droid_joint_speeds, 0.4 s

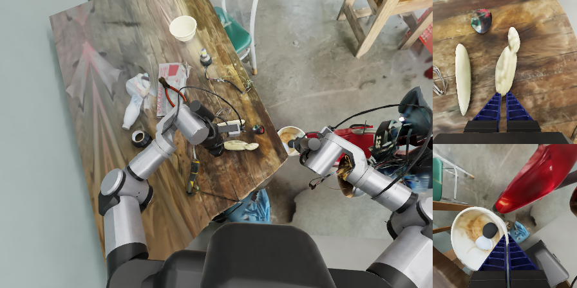R joints -49 -60 52 -103 -49 70 7, 444 -247 -58, 40 -5 -92, -63 -75 -23, 5. L joints -61 40 -39 -86 71 85 120, 438 74 13, 7 -35 -93, -98 -20 0, 12. Camera 150 1 862, 33 12 -94, 4 -99 -11

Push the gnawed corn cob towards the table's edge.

[0.00, 0.00, 0.00, 0.00, 0.00, 0.00, 0.00, 0.99, -0.05, -0.06, -0.02, 0.09, 0.00, -0.01, 0.06, 0.89]
